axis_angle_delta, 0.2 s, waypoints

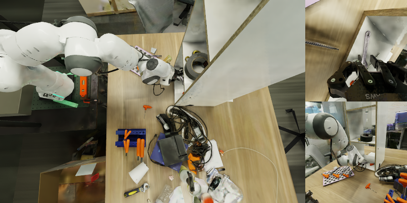R 787 88 43, 60 9 -80, 71 39 58, 29. Camera 578 -281 947, 0 21 -98, 100 -2 0

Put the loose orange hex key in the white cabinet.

position: -7.0 -2.9 4.0; rotation: -0.55 0.49 0.68 9.3; gripper: 3.9
